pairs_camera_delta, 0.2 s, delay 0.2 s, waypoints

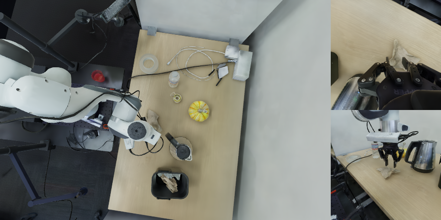R -109 116 973, -1 11 99, -21 -97 10, 46. Camera 1058, 1 -11 -99

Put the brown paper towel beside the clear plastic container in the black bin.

position x=+1 y=+6 z=+53 rotation rx=-0.1 ry=+0.2 rz=-0.2 grip=-4
